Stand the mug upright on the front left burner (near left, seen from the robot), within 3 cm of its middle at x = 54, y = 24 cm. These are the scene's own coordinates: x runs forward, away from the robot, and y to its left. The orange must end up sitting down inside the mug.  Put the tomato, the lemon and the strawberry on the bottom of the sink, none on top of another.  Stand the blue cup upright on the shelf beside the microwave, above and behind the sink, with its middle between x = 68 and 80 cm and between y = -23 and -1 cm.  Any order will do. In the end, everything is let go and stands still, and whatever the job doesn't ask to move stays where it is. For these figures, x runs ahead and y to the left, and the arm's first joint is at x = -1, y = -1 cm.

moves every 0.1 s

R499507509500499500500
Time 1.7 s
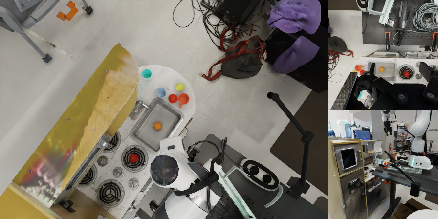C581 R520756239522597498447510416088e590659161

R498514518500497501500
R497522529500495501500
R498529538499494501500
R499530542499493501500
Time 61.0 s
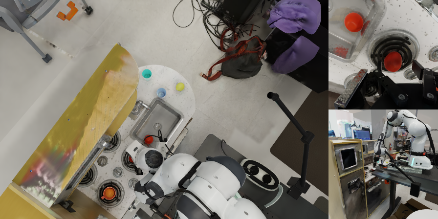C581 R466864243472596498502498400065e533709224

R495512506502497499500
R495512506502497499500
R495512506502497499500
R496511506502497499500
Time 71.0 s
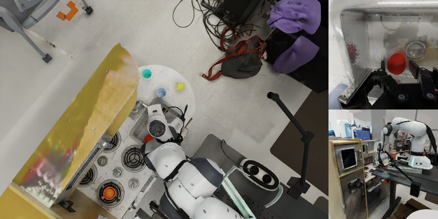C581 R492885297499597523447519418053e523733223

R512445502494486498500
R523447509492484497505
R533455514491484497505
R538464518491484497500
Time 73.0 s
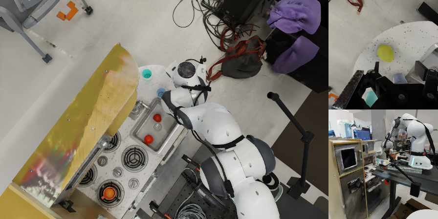C581 R520856330500600502500502400074e554720241

R498511515498496500500
R499510515498496500500
R499510515498497500500
R499510515498497500500
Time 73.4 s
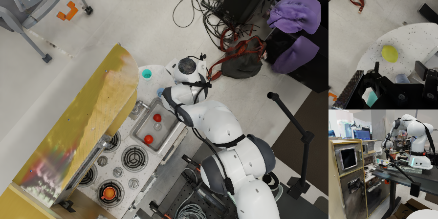C581 R521855333500600501502501400074e555722242

R499510513498497500500
R498511510498497500500
R497511507
R497512506
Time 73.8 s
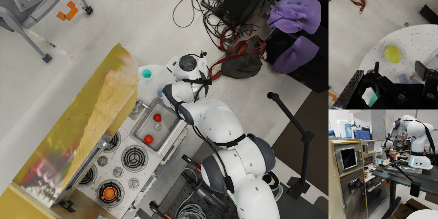C581 R521855335500600501503501400074e555724242

R497512505
R497511504
R496509505
R496505507
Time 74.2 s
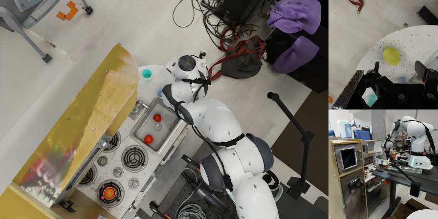C581 R521859334501600499505499400074e555726243

R496499508
R497496506
R498495503
R499496500
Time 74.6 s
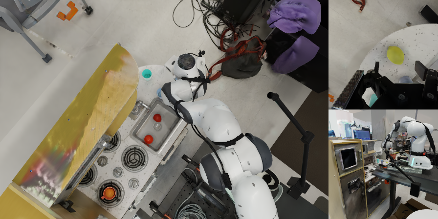C581 R520858336500600500505500400074e555728243

R500498498
R500499497
R500499497
R500499497
R500499497
R500499497
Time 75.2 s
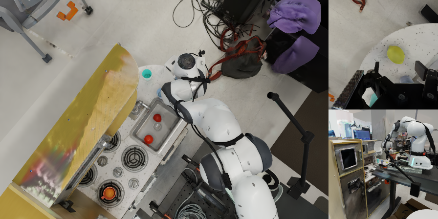C581 R520858336500600500505500400074e555728243

R501499497
R501499497
R501499498
R501499498
R501498499
R500498499
R500498500
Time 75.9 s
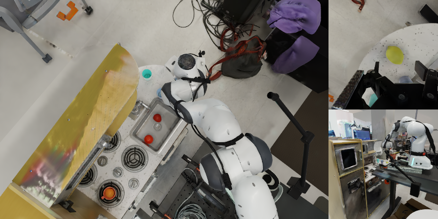C581 R520858336500600499505499400074e555728243

R500498500
hold
hold
hold
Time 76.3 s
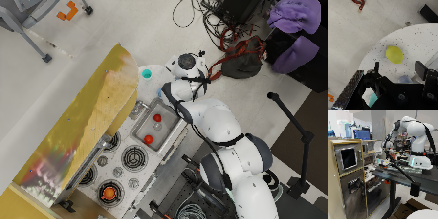C581 R520858336500600499505499400074e555728243

hold
hold
R501502500501496500500
R501503500501493500500
R501505499501488500495
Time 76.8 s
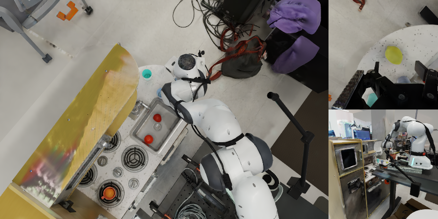C581 R520858335500600499509499400073e555728243

R502507500501484500495
R502516501501487500500
R502523502501492500500
R502528504502496500500
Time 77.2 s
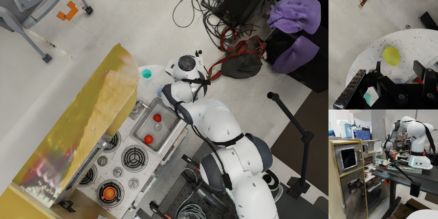C581 R521861333500600498520498402069e555728243

R502525506502498500500
R501525508
R500522510
R499521512
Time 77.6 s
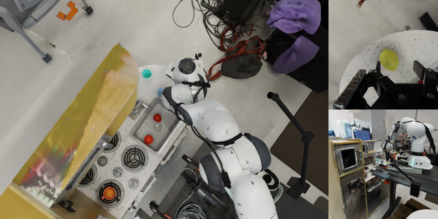C581 R521865332500600497520497402069e555731243

R499520513
R499517513503499500500
R499517513503499500500
R499517513
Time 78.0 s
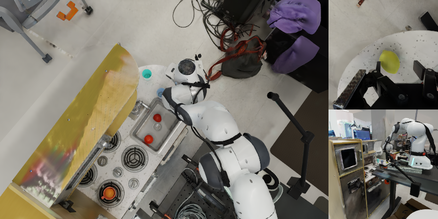C581 R521868332500600498521498402069e555733243

R499517513
R499516513
R499515513
R499513513
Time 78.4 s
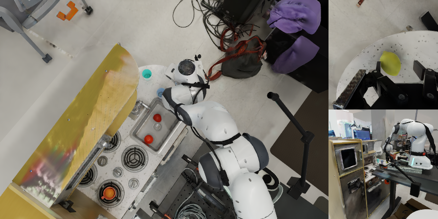C581 R521870332500600498521498402069e555735244

R499511512
R499510512
R499510512
R499510512502499500460
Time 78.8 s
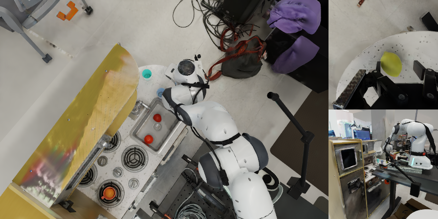C581 R521871332501600498521498402067e555737244

R499508511502499500460
R499505510502500501460
R498500509502501501460
R498496507501501501460
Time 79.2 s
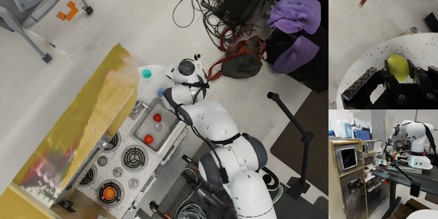C581 R521874335500600499522499402040e556740244

R498496504501501500461
R499497500500500500461
R499498498500500500461
R500499497
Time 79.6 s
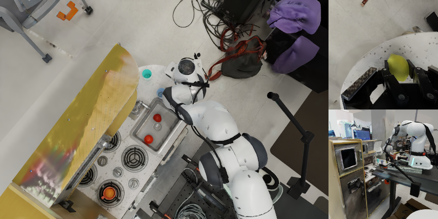C581 R521873336500600500522500402040e556741244

R501499497
R501499497
R501499497
R501499497
R501499497
R501499498
R501498498
R501498499
R501497499
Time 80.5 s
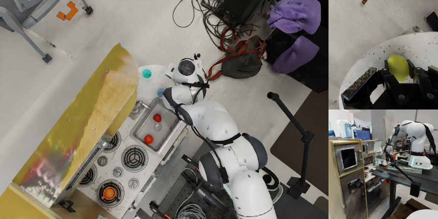C581 R521874335500600500522500402040e556741244

R501497499
R501497499
R501497500
hold
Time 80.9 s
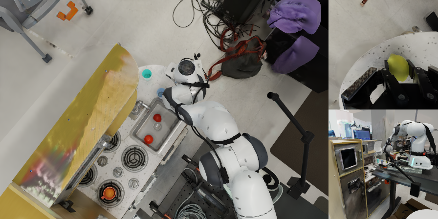C581 R521873335500600500522500402040e556740244

hold
hold
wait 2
R501492500500502499490
R501483500500504499490
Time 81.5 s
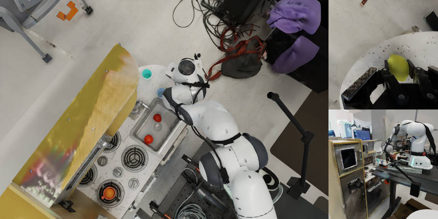C581 R521872335500600500521500402040e556739244

R498479493500506498490
R495477486500507498490
R489482472500510498490
R485487461501512498490
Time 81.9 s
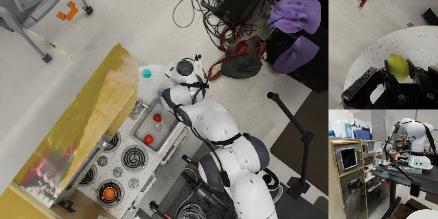C581 R519867332501600501513500401040e554732243

R486491459501511498490
R485494455501513497490
R486494454501514498490
R485494453501516498490
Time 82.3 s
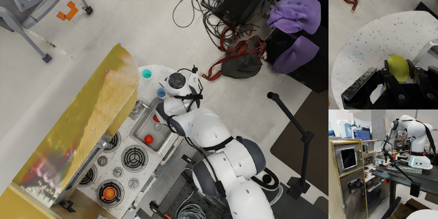C581 R514866321503600501502501400040e549724240

R489494465501512499490
R488495465502513498490
R487496465502515498490
R484498460502517498490
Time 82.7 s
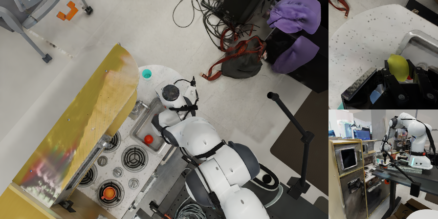C581 R510866308506600501486502401040e542718234

R487498470502512499490
R486501470502512499490
R486505469502514499490
R485509465502516499490
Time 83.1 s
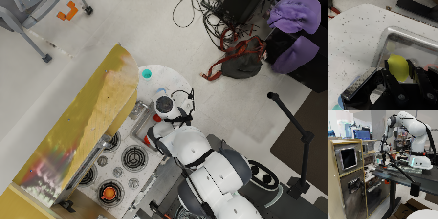C581 R506868297508600501473504404040e536715229

R487507474502512499490
R487514476502511499490
R488520479503512499490
R489524482503512499490
